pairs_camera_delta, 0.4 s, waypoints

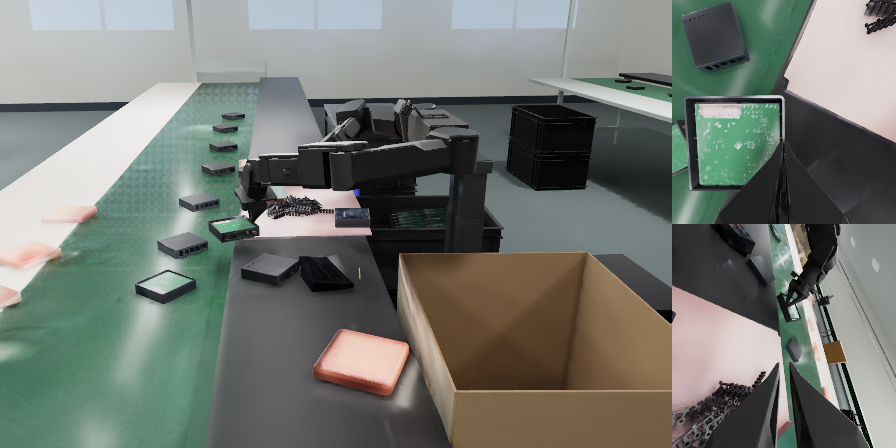R -90 -167 1887, -53 59 -61, -58 -78 -25, 11. L -235 -15 1676, -20 76 62, 86 -16 48, 2. Camera 650, 0 -94 -34

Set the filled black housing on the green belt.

R: position x=+0 y=+0 z=+0 rotation rx=+0.0 ry=-0.1 rz=+0.0 grip=-1 | L: position x=-59 y=+7 z=+8 rotation rx=+0.1 ry=-10.2 rz=-4.0 grip=-2
